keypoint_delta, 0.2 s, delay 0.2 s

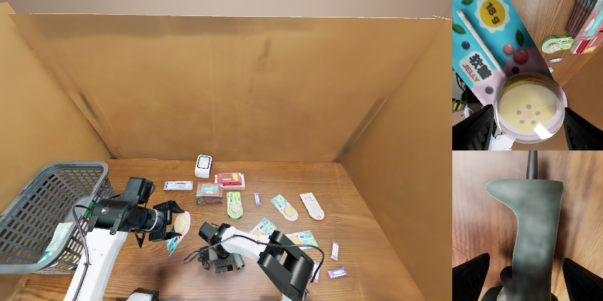R -5 886 220, 1 100 -1, -14 1 99, 76. L -153 598 252, 56 80 22, -9 -20 97, 65. Camera 913, 1 71 71, 100 -1 0

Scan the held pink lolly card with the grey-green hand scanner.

R500502500499500515502499485 L500500500501502494499499506
